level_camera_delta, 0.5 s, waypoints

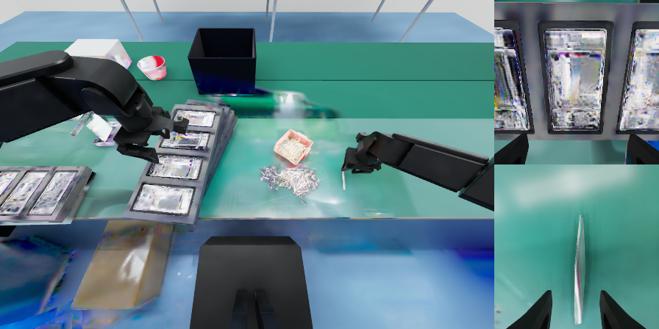R 394 529 278, 0 100 1, 97 1 -26, 36. L -226 329 237, 0 100 0, -9 0 -100, 76. Base. Camera 573, 0 87 49, 100 0 0

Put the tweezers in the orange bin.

R499508498499500500501 L500500500500500500499 B500500500
